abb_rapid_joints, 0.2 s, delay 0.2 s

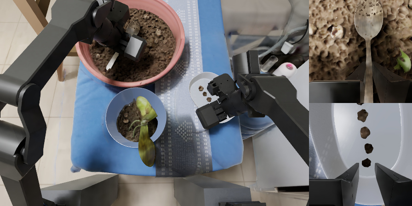R joints 1 96 58 -46 -2 -24, 302 -239 36, 10 3 -99, 43 -90 1, 22. L joints -18 128 115 -55 5 8, 491 69 99, 31 -20 -93, -47 -88 3, 7. Camera 149 -16 632, 28 -3 -96, 0 -100 3
T_ROB_R: MoveAbsJ [0.8,96.2,58.3,-46.2,-2.0,-24.4], vmax, fine, tool0;
T_ROB_R: g_MoveTo 21.8;
T_ROB_L: MoveAbsJ [-18.4,128.4,114.7,-55.0,5.5,8.4], vmax, fine, tool0;
T_ROB_L: g_MoveTo 6.9;

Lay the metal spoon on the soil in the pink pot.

T_ROB_R: g_MoveTo 21.5;
T_ROB_L: MoveAbsJ [-18.4,128.4,114.7,-54.9,5.5,8.4], vmax, fine, tool0;
T_ROB_L: g_MoveTo 21.2;
